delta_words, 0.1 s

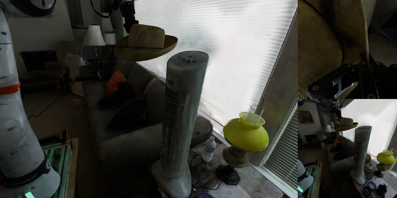R -79 93 859, 21 98 -5, -55 16 82, 6. Camera 856, 1 47 88, 100 -2 0

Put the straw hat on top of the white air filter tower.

R right 13 up 32 near 12 cw 1 close 6
